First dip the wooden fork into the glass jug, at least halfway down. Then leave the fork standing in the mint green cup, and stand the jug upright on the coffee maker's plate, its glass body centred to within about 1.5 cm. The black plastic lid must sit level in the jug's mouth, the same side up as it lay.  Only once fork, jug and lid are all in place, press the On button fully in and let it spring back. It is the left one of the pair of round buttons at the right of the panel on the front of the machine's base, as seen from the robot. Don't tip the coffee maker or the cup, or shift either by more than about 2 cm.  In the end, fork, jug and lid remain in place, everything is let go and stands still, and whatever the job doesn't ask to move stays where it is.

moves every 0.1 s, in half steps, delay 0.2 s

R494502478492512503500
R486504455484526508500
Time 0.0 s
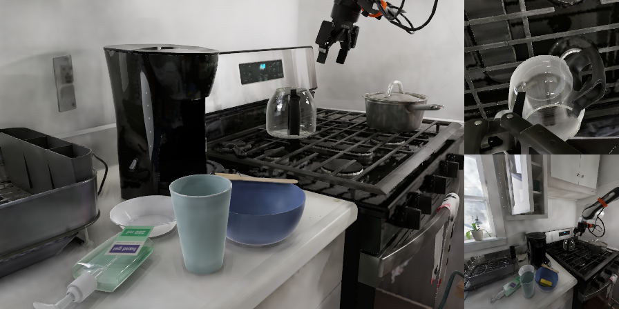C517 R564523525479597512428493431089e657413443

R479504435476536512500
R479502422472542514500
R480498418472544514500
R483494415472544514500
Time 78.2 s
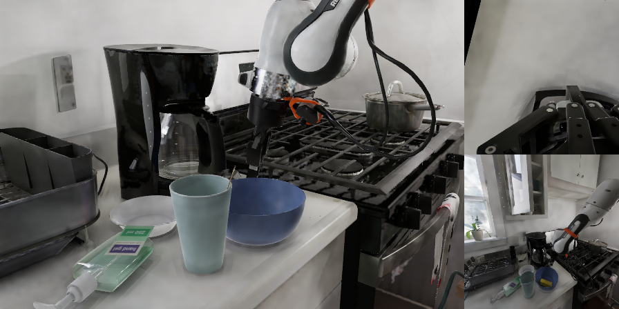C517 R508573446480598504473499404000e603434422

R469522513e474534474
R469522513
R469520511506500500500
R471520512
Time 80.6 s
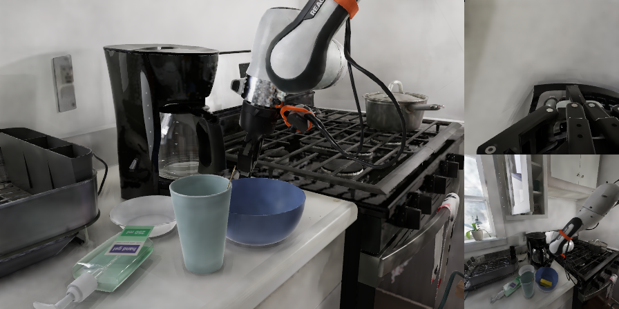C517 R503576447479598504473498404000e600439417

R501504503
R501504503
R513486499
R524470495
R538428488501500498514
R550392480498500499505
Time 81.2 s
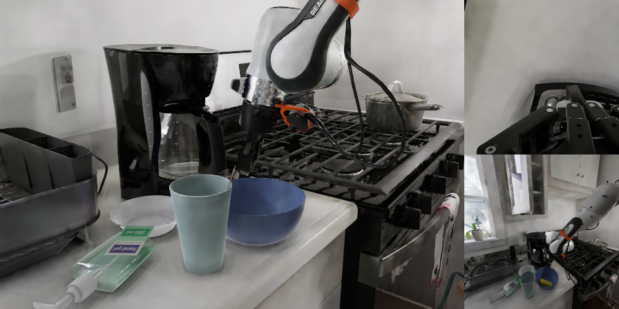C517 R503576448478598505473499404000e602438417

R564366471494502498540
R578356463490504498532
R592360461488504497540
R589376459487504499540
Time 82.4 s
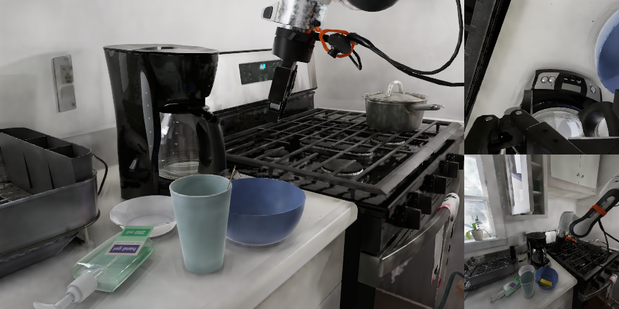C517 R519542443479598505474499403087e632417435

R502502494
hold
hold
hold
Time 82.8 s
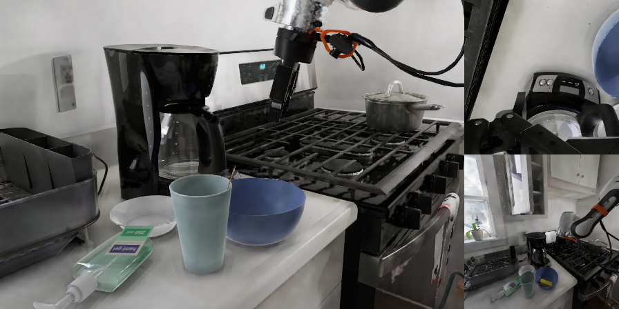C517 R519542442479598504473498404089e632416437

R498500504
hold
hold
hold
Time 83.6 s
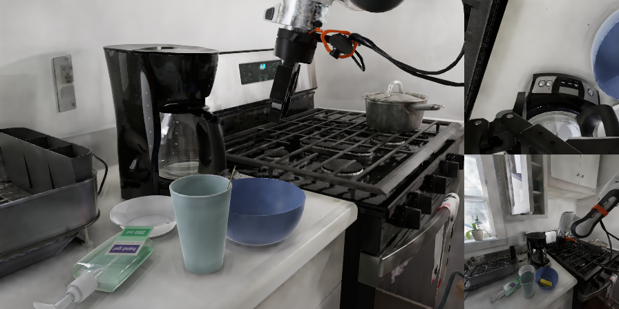C517 R520542442479598504473498404089e632416438

hold
hold
hold
hold
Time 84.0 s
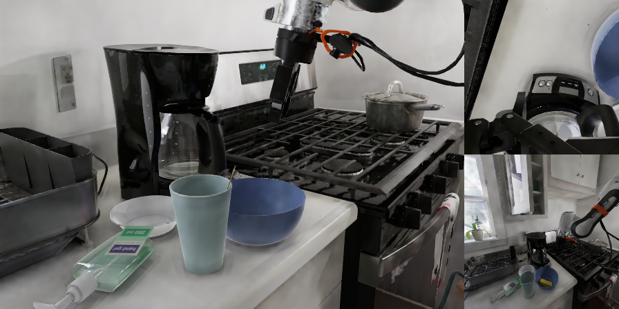C517 R520542442479598504473498404089e632416438

hold
hold
hold
hold
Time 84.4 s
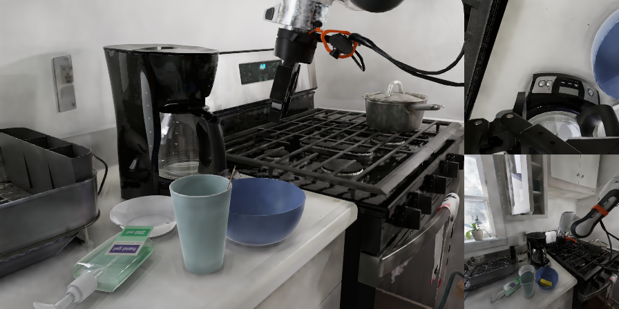C517 R520542442479598504473498404089e632416438

done
